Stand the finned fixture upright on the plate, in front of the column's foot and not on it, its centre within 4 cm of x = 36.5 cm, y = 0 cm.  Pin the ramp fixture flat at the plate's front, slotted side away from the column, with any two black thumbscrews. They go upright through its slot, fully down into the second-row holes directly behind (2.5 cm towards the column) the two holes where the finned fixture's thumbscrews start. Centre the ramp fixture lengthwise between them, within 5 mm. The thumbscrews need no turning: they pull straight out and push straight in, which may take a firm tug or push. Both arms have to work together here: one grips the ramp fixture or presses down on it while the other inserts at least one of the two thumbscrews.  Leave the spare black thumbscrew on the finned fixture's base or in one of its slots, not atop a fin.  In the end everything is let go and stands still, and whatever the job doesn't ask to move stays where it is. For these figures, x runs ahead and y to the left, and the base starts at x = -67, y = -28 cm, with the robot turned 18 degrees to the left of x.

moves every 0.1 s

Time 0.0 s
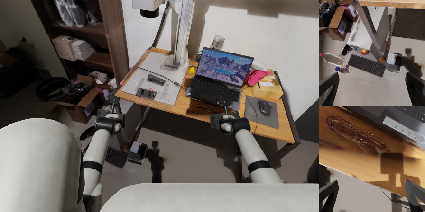C546 R583659381512568572598480503089e574602265 L444658382486566574597524497089e453602264

R486499492500495501460 L506496486503502498475 B500500501
R473498483500490502460 L514491472506504496475
R455498471500483505464 L520491450508507493486
R447503460499480506485 L524492436509509491500
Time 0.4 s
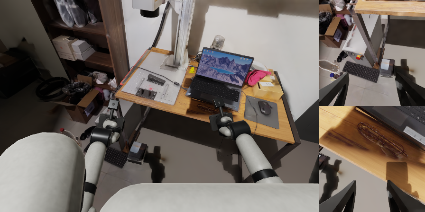C546 R570655375496566575597484520040e578603257 L449651370496558581598518493063e451605248

R442501457499478506500 L528491429511510490500
R441498458500477506500 L530490429511511490500
R442495460501476505500 L529490432510510491500
R442496460500476505500 L528489435509509491500
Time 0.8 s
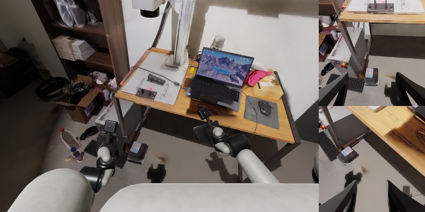C546 R545653359466564569586491550039e585602246 L460643344514542590598507481063e450602218

R442496460500476505500 L522493450507507492500
R442494461501477505500 L516497463505505495500
R443493462501477505500 L507498483503502498500e491489487
R442492463501477505500 L504498495e486493499
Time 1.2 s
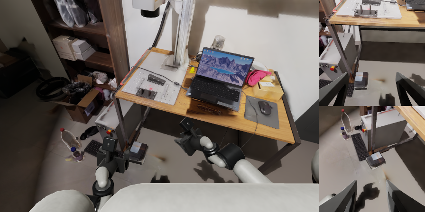C546 R520651343440559553565498576039e589599243 L465642331522536591597502476063e450597205

R443493464502477505500
R442491466503476505500 L500499502
R448492470503478505500
R452495471502480504500 Le486496505
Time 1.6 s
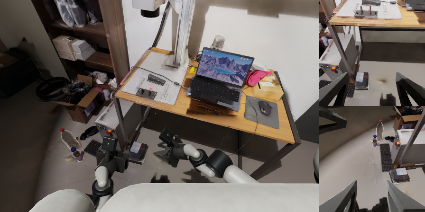C546 R497647327421552531537501593039e589598246 L465641331522535591597502476063e447596205

R463495479502485503500 Le482495507
R471495485502489502500
R487499496501495500500
R495501499
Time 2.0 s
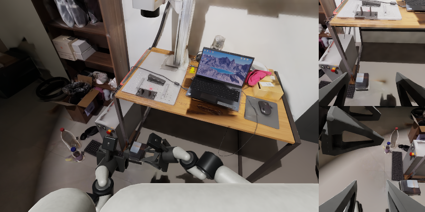C546 R486645321416549521525501597039e587599248 L465641332522535591597503475063e444595207

R501502502
R502503501
R502503501
R502502501
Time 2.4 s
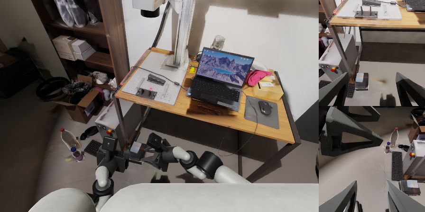C546 R486645322416549521525501597039e587599248 L465641332522535591597503476063e443595207

R501502501
R501501502
hold
hold
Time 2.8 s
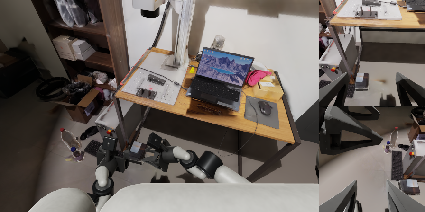C546 R487646322416550521525500597039e587599249 L465641332522535591597503476063e443595207

hold
B505500500
B510500499
B515499499
B518499499
B519499499
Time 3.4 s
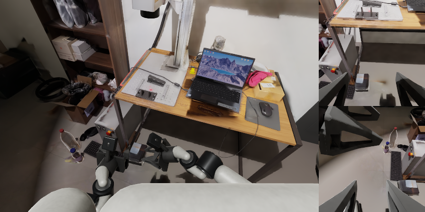C547 R487647321416549521524500597039e588600248 L466642330521535591597503476063e445595205

B519499499
B519499498
B520498498
B520498498
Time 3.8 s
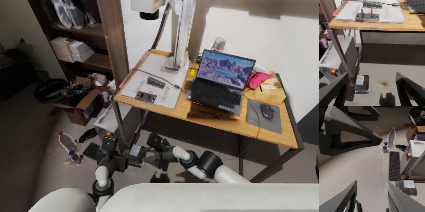C547 R487649321416549520524500597039e588603249 L465645330521535591597503477063e444598205

B520498498
B520498498
B519498498
B519498498
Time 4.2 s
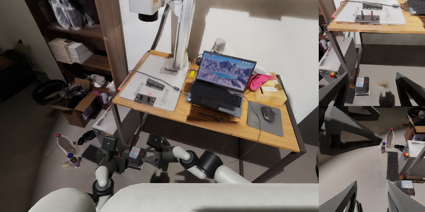C546 R488648322416549521524500597039e589602250 L467644332521535591597503476063e445597207

B519498499
B519498499
B519498498
B519498498
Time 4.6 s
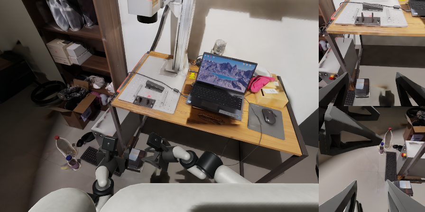C547 R484649325416549521524500597039e584603252 L462645335521535591597503476063e441598210

B519498498
B519498498
B520498498
B520498498
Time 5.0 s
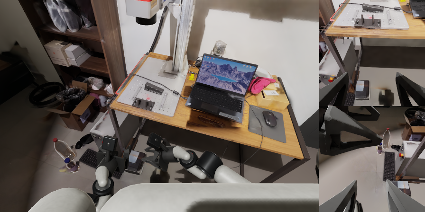C547 R487645321416549520524500597039e588599249 L465641331521535591597503477063e445594206

B520498498
B519498499
B519498499
B519498498
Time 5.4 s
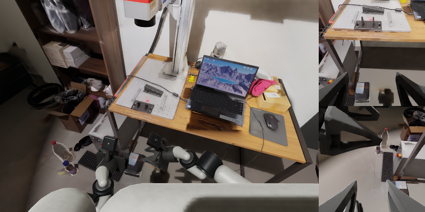C547 R485648323416549521524500597039e585602249 L464644332522535591597503476063e442597207

B519498498
B519498498
B519498498
B519498499
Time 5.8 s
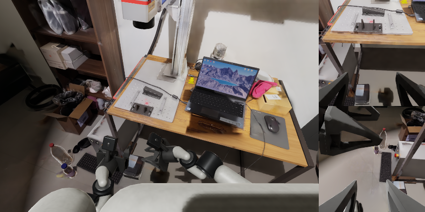C546 R491647320416549521524500597039e592601248 L469643330521535591597503477063e449596205

B520498499
B520498498
B520499498
B519499498
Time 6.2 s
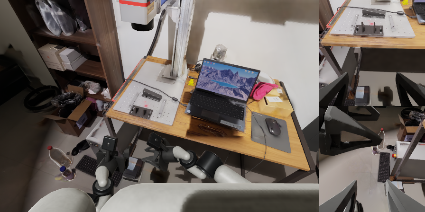C547 R487649321416549521524500597039e588602248 L465644330521535591597503476063e444598205

B519498498
B519498498
B519498498
B520498498
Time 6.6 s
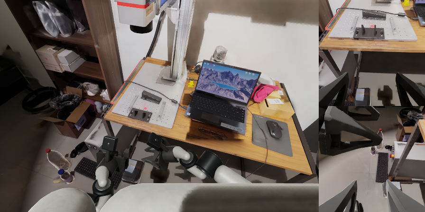C547 R487650319415549520523500597039e588603247 L465646328520535592597503478063e446599203

B520498499
B520498499
B519498498
B519498498
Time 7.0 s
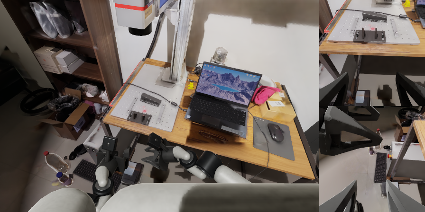C547 R487647322416549521524500597039e588600250 L466643332521535591597503476063e444596207

B519498498
B519498498
B519498498
B519498498
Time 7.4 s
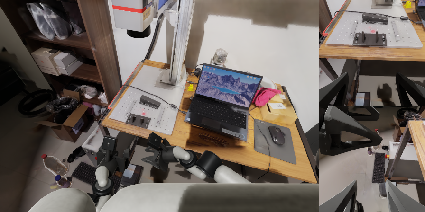C547 R486651318416549520524500597039e586604246 L464647327521535591597503477063e443600202

B519498499
B519498499
B520498499
B520498498
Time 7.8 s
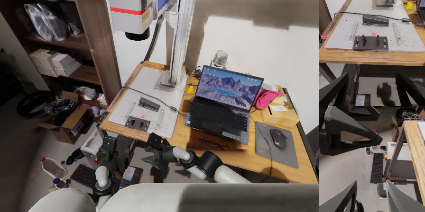C546 R486648322416549522525500597039e586602248 L465644332522535591597503475063e443597207

B520498498
B520499498
B519499498
B519499498
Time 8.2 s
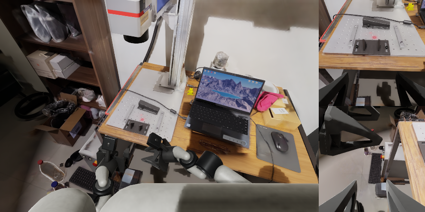C546 R485648321415549520523500597039e586602249 L464644331521535591597503477063e444597205

B519498498
B519498498
B519498498
B519498498
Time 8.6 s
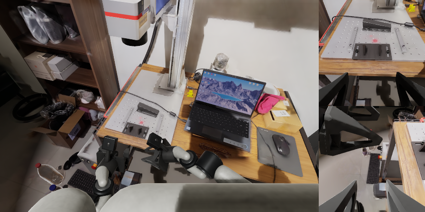C546 R489648325416549521524500597039e589601252 L467643334521535591597503477063e446597209

B519498499
B520498499
B520498498
B520498498
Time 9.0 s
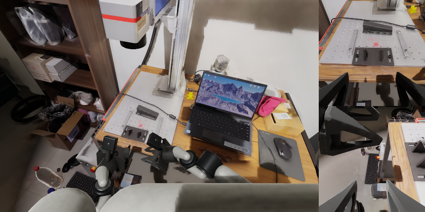C547 R487646322416549521525500597039e587600249 L465642332522535591597503476063e443595207

B519498498
B519498498
B519498498
B519498498
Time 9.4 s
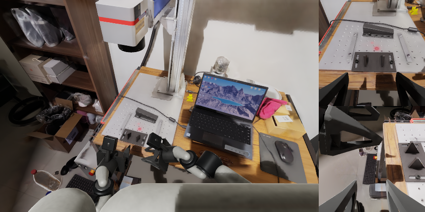C546 R489645321416549521524500597039e590598248 L467640330521535591597503477063e447594205

B519498499
B519498499
B520498498
B520498498
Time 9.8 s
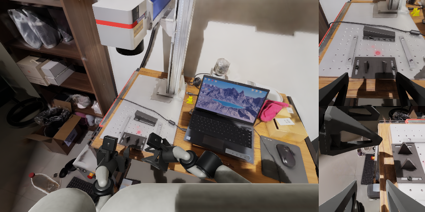C546 R486645319416549521524500597039e586599246 L464641329521535591597503476063e443594204

B520498498
B520498498
B519498498
B519498498
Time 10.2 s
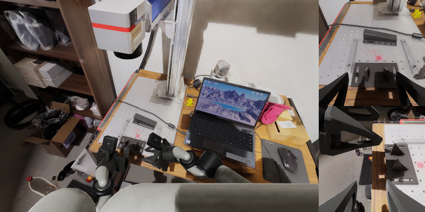C546 R487648324415549520523500597039e588602252 L465644333520535591597503477063e445597208

B519499498
B519499499
B519499499
B519498499
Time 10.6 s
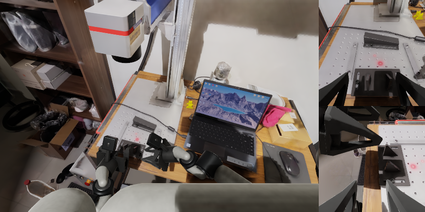C547 R486648322415549520523500597039e587602251 L464644332520535592597503478063e444597207

B519498498
B520498498
B520498498
B520498498
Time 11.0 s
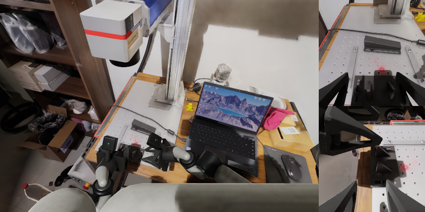C547 R488642324415549520523500597039e588595252 L466638334521535591597503477063e445591208

B520498498
B514498499
B509499499
hold
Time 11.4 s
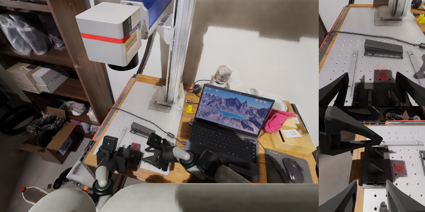C545 R486644328416549522525500597039e586598254 L464640338522535591597503476063e442593213

hold
hold
hold
R495514503500500499483 L504515498491500502500
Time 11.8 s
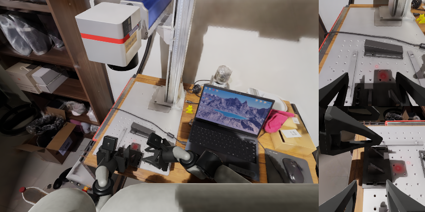C545 R486646328416550522525500597035e585598254 L464641337522537590597503476063e442594213

R489528506500500499483 L509529496483500504500
R486533508501500498490 L510537495481500505500
R484529508 L508537496483500505500e492506522
R488519508 L502532497490500503500e495504517
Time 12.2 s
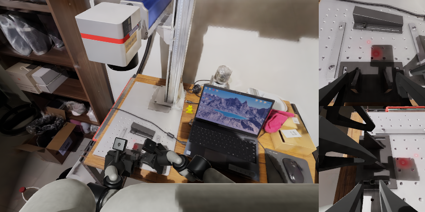C545 R482658330417552522525500597021e578601257 L468654335519557580597501475063e440595219

R492512506 L499523500497500502500
R496503504 L498511501
R499500503 L501504500
R500498503 L501498502
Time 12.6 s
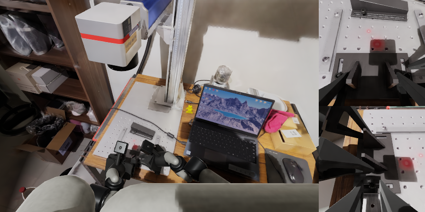C545 R480661330417552522525500597021e575602258 L468661334518561577597502475063e440596221

R501498503 L501499502
R501499503 L501499502
R500499502
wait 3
R500502501 L500501500
